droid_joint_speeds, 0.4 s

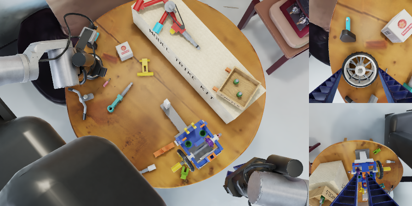R joints -28 -43 30 -101 -54 85 46, 316 -184 222, -2 14 -99, -99 13 4, 18. L joints 2 40 -31 -84 16 47 30, 234 354 47, 27 13 -95, 45 -89 0, 79. Camera 166 -33 1312, 11 12 -99, 74 -67 0

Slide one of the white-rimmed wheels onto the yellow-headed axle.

[0.02, 0.12, -0.24, 0.19, -0.42, 0.06, 0.17, 0.76, 0.23, 0.07, -0.14, -0.56, -0.53, -0.02, 0.07, 0.63]
